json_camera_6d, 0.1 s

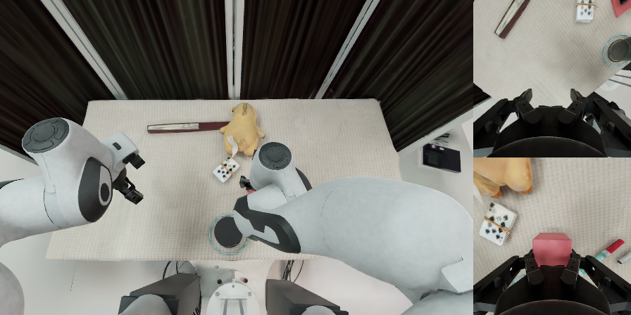R 76 111 821, -1 35 94, 98 21 -6, 60. L -301 80 687, -1 35 93, 71 66 -24, 85. Camera 848, 2 -36 -93
{"right": {"position": [0.076, 0.111, 0.821], "rotation": [0.218, -0.912, 0.347, 0.976, 0.209, -0.064], "gripper": 0.060}, "left": {"position": [-0.301, 0.080, 0.687], "rotation": [0.699, -0.665, 0.262, 0.715, 0.657, -0.239], "gripper": 0.085}}

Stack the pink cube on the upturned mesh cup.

{"right": {"position": [0.076, 0.108, 0.812], "rotation": [0.215, -0.912, 0.348, 0.976, 0.207, -0.063], "gripper": 0.045}, "left": {"position": [-0.301, 0.080, 0.687], "rotation": [0.699, -0.665, 0.263, 0.715, 0.657, -0.240], "gripper": 0.085}}
